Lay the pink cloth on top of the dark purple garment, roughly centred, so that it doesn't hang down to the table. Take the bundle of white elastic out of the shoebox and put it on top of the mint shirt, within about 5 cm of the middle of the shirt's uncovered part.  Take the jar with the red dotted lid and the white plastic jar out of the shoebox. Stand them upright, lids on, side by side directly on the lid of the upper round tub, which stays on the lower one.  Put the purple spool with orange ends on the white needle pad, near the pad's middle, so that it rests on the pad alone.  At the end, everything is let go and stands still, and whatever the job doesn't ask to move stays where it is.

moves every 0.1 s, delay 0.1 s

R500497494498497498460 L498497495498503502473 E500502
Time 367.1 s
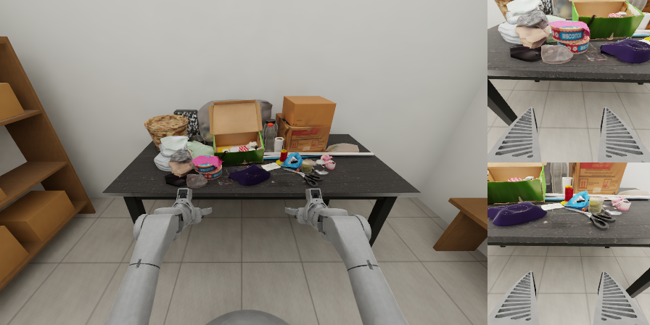C530 R564655415502561579600498499119e553603265 L449656415501562579600497501119e437603267 E500530

R501495489496494497460 L496494490496507503473
R503491481494490495460 L491489483494512506488
R505487476492487493460 L488487478493514508500
R506485473491485492463 L485485477492515509500
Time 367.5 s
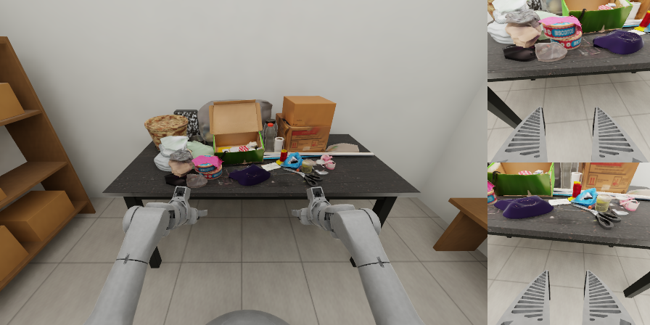C530 R564653409496566575599494510054e560603266 L448654410507567574599502488091e429600268 E500530

R507484474491485492487 L485485476492516508500
R508484474491485491500 L482483477492516509500
R509483474492485491500 L481484476492516510500
R510483474492485491500 L481483477492516509500
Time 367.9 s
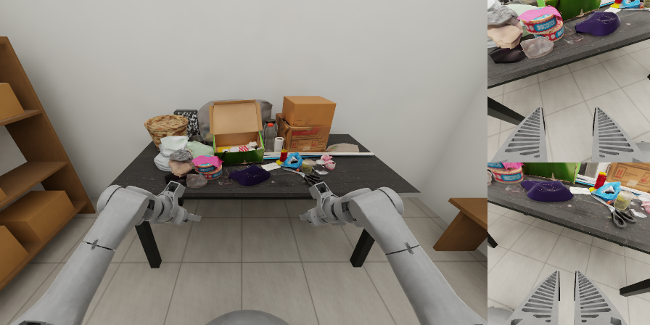C530 R564647396486577563592487537028e582599269 L444648398517577561592511462091e408588272 E500530

R512484474491486490500 L481483477492515509500
R518481471490485488500e587432529 L480483478493515510500
R523477467489483487500e578426529 L482482478493516509500
R529474468489483486500e564425526 L482481479492516509500
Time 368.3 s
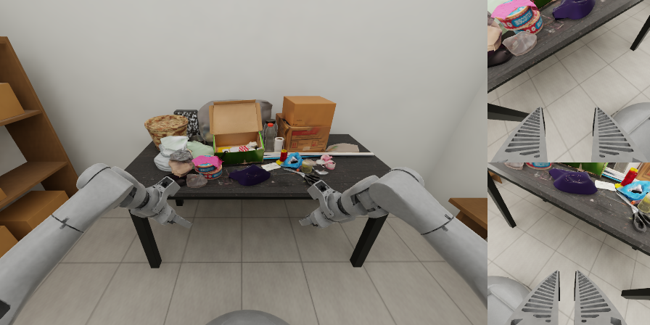C530 R559645383479586547580487558028e605584275 L439643387520586546579514440091e393570276 E500530

R532469482493486487500 L481480480493515509500
R517471484494487491500 L481478482494515509500
R512474482494486492500 L483480480493516509500
R511474483494486492500 L483478482493516509500
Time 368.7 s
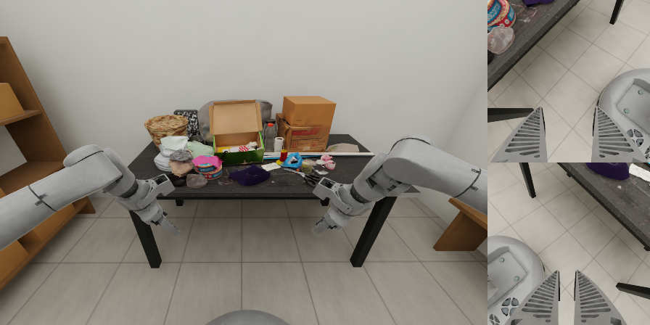C530 R566639372484593533566486574028e620564282 L435639378519593532563513424091e385553279 E500530

R508473484494486492500 L481475485495516509500
R506473484494485492500 L483475485495516508500
R505471486495486493500 L484477484494516508500e497463505
R503473486495486494500 L486478485494515508500e498467505
